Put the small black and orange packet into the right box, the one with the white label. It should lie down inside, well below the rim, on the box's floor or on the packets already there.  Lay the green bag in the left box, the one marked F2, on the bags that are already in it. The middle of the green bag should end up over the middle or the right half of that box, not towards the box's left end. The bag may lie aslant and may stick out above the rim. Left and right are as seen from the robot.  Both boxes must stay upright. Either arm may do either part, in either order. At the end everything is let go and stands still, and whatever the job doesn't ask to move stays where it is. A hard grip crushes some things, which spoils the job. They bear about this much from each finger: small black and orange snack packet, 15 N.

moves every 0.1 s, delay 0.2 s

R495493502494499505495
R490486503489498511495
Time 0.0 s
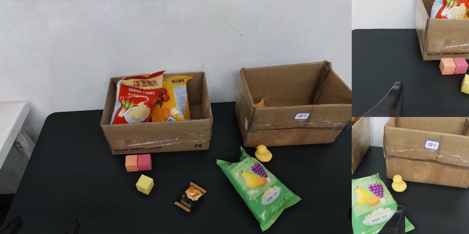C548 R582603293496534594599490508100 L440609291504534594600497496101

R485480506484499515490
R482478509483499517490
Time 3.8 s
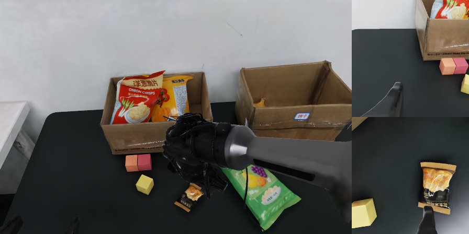C548 R508634322511598519580503440057 L440609291504533594600497496101

R494515495500504495500
R496512496500503495500
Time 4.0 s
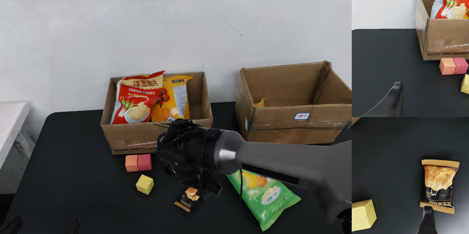C548 R507636321513597519578502438057 L440609291504533594600497496101

R497510497500503496500
R498509498500502496500
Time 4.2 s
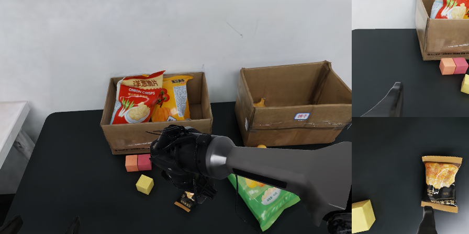C548 R505639321514597518577501436057 L440609291504533594600497496101

R498508498500502496500
R498508498500502496500
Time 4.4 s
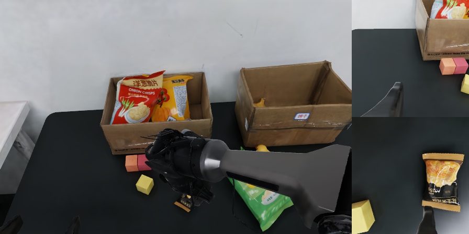C548 R505640320515597518576500435057 L440609291504533594600497496101

R498508497500502496500
R500506498500501497500
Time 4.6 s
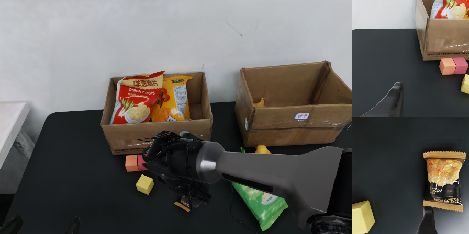C548 R504641320516597518576499435057 L440609291504534594600497496101

R501503499500501497500
R502501500
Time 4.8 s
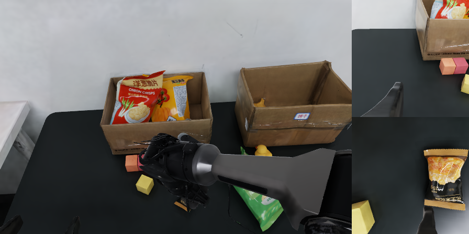C548 R503642320517597517575499434057 L440609291504534594600497496101

R502501500
R503501499
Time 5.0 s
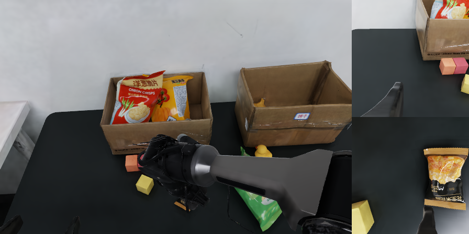C548 R503642320517597517575499434057 L440609291504534594600497496101

R503501499
R502501499
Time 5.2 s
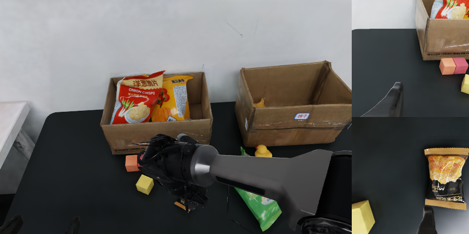C548 R503642320517597517575498434057 L440609291504534594600497496101

hold
hold
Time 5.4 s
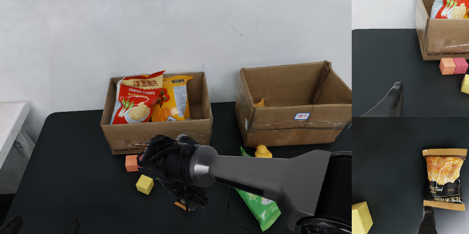C548 R504643319519597517575497434057 L440609291504534594600497496101

hold
hold
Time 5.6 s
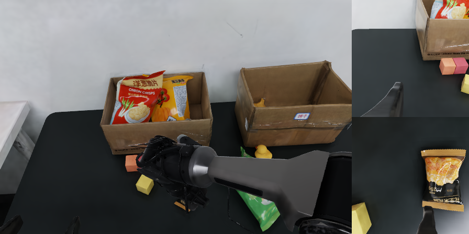C548 R504643319519597517575497434057 L440610291504534594600497496101

R501514504
R502527508
R502534510
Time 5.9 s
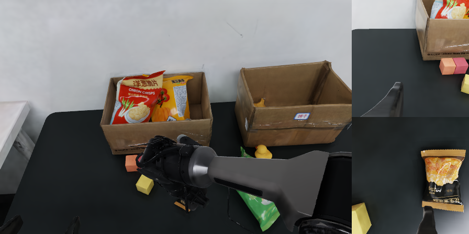C548 R504643319520596517575497434057 L440610291504534594600497496101

R501529509
R504525509
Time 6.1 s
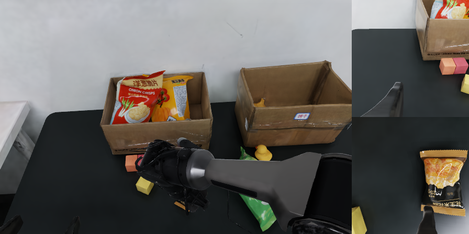C548 R504649320521596517575496434057 L440610291504534594600497496101

R506521508
R506520507
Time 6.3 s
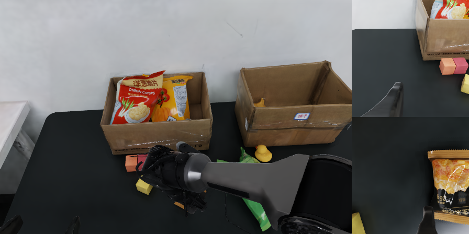C548 R503652321520596518575497434057 L440610291504534594600497496101

R506518505
R505512504
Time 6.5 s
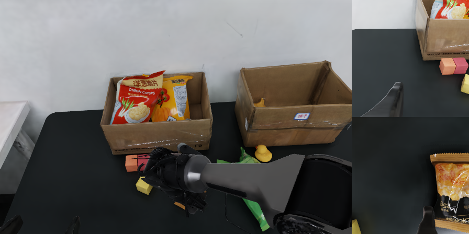C548 R504655322520596518575497434057 L440610291504534594600497496101

R504510503
R504510504
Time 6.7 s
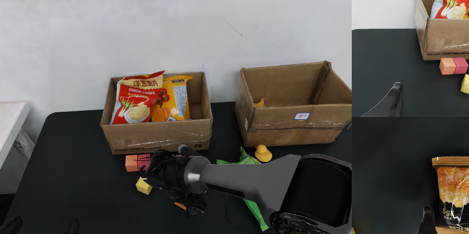C548 R504657322520596518575497434057 L440610291504534594600497496101

R505512504
R505513504
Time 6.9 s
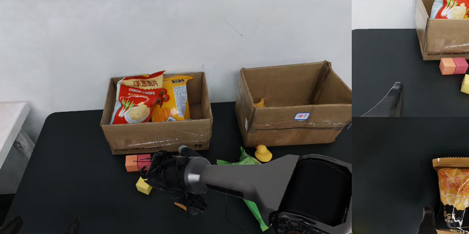C548 R504658323520596518575497434057 L440610291504534594600497496101

R505513504
R505510503
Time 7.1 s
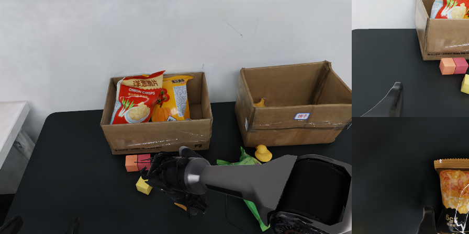C548 R505659323520596518575497434057 L440610291504534594600497496101

R504507502
R504504502
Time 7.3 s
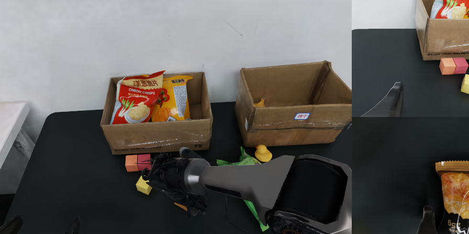C548 R505661323520596518575497434057 L440610291504534594600497496101

R504504501
R504504502
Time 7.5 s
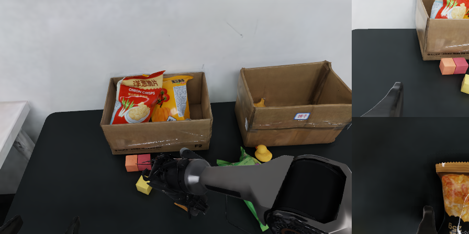C548 R505661323520596518575497434057 L440610291504534594600497496101

R504504502
R503502502
hold
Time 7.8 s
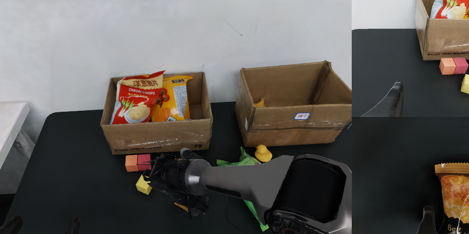C548 R506662324519596518575497434057 L440610291504534594600497496101

hold
hold
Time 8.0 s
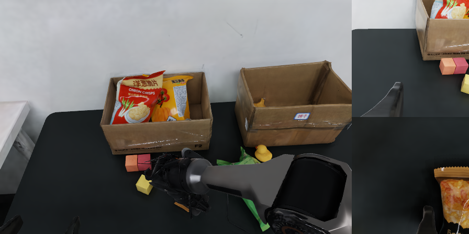C548 R506662324519597517575497434057 L440610291504534594600497496101

hold
R499500500500500500495
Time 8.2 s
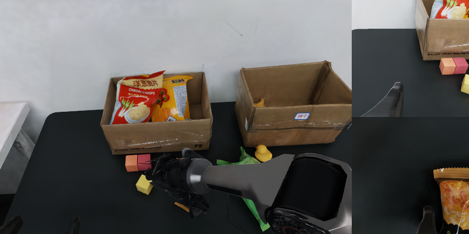C548 R506662324519597517575497434057 L440610291504534594600497496101

R499499500500500500495
R499499500500500500495
R500500500500500500495
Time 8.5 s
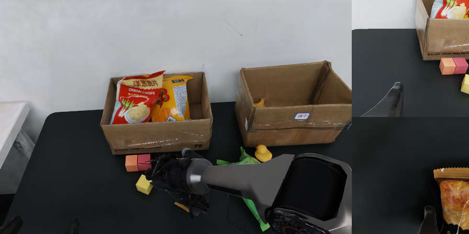C548 R506662324519597517575497434053 L440610291504534594600497496101

R500500500500500500495
R500499500500500500495
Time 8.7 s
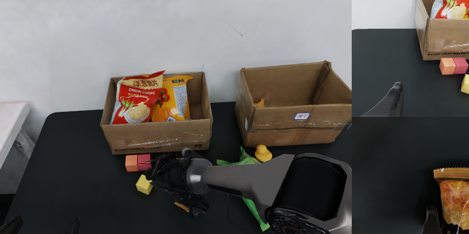C548 R506662324519597517575497434051 L440610291504534594600497496101

R500500500500500500495
R500500500500500500495
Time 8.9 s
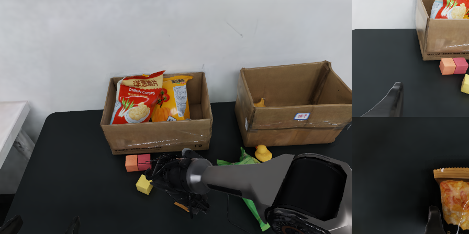C548 R506662324519597517575497434047 L440610291504534594600497496101

R500500500500500500495
R500500500500500500495
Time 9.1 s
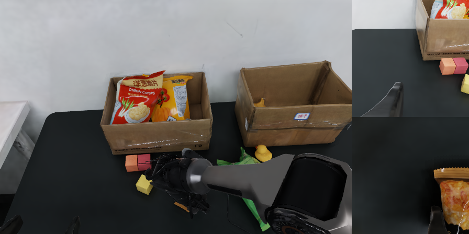C548 R506662324519597517575497434044 L440610291504534594600497496101

R500500500500500500495
R500500500500500500495
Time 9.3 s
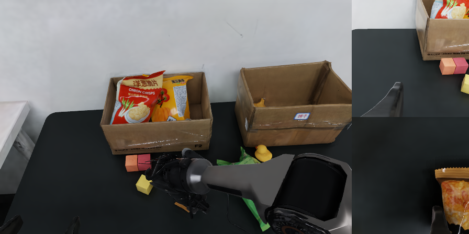C548 R506662324519597517575497434042 L440610291504534594600497496101

R500500500500500500495
R500500500500500500508
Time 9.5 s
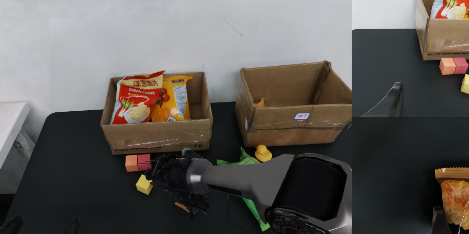C548 R506662324519597517575497434041 L440610291504534594600497496101

hold
hold
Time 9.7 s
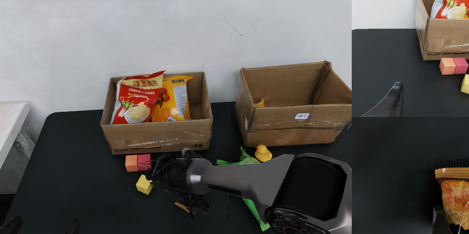C548 R506662324519597517575497434041 L440610291504534594600497496101

hold
R500487499501498500500 L507487504495501494500
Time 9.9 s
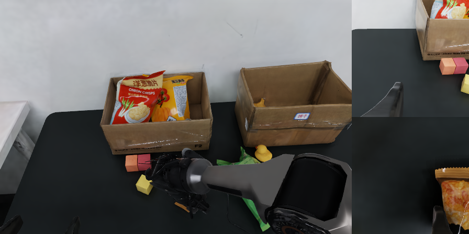C548 R506662324519597517575497434041 L440610291504534594600497496101

R501473498501496500500 L514474508490503487500
R511457502502492499500 L522464514486504483500
R521447507503489498500 L526462519484504481500
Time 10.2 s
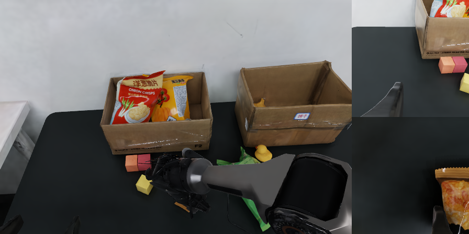C548 R506661324519597518575497434041 L441608291506536593600494496101

R530454511503488497500 L527470522484502483500
R536464516503490497500 L527477522485501485500
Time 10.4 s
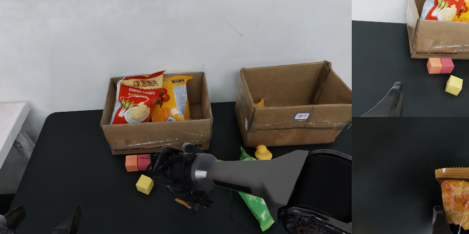C548 R508652325517596521579499439041 L445600294513544589598483494101

R538472517503491497500 L527481522486500487500
R525483512502493499500 L517488515491499493500
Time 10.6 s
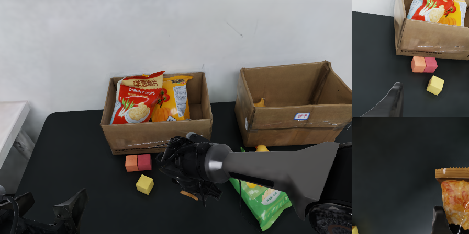C548 R513645327518596523582499443041 L450596298520550584596472494101

R522483513502493500500 L518491518491498494500
R524480515502492500500 L522492522489499493500
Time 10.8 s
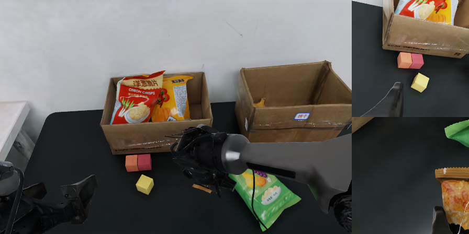C548 R520641329519595524584497445041 L453593301523554581594467496101

R530477518503491500500 L529490527486499492500
R522482514503493500500 L521492519491500494500
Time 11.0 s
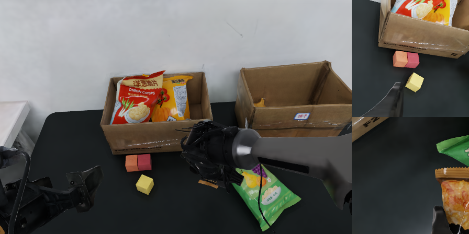C548 R522640331518595525585498447041 L455593303523557579593465499101

R521482514503493500500 L525496518490499494500
R524481514502493500500 L530500520489499493500
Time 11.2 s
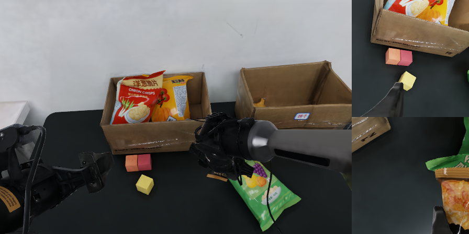C548 R528636334517595527587498451041 L460591308525562574592461502101

R528478516503491500500 L536500524487498492500
R523482514502493500500 L527500519491498495500
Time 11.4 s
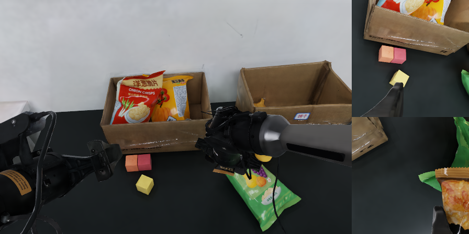C548 R530634335517594528588498453041 L463591310527564572591458503101

R522482514502493500500 L528503518491498496500
R524481514502493500500 L532507518490498497500
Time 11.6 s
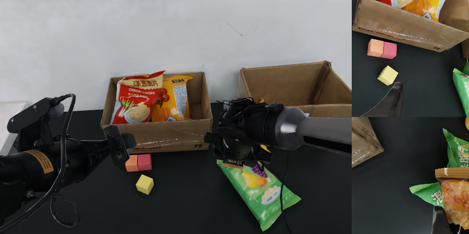C548 R535631338516594530590499456041 L468591314528568568589455507101

R528478516503492500500 L537508521489498497500
R521483512502494501500 L528506516491499498500
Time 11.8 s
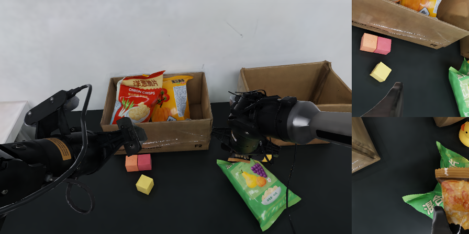C548 R540628341515594531592498460041 L474592318529572563588454512101

R521482512502493501500 L528509514492498498500
R523481513502493501500 L532512514491498498500
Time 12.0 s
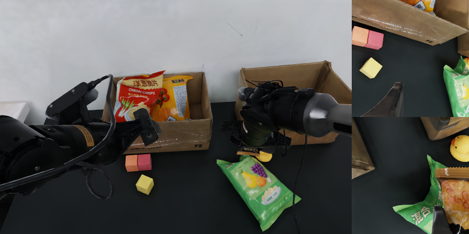C548 R545624344515593533593498463041 L479594321530575559587453516101

R528478516503492500500 L539515515490497497500
R521482513503493500500 L529512512493498499500
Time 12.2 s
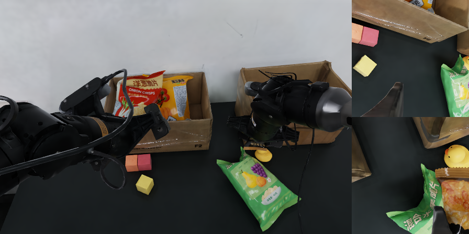C548 R548622345514593534594499466041 L484595323530577556586453518101

R520482513503493501500 L529514509493498499500
R522481515503493501500 L531517509493498500500
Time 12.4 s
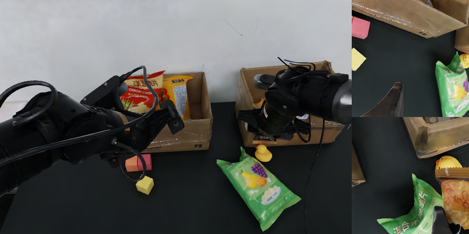C548 R553619348513593535595498469041 L490598326530579553585453522101

R527477518503492501500 L537520510492497500500
R520480516503493501500 L528516507494498500500
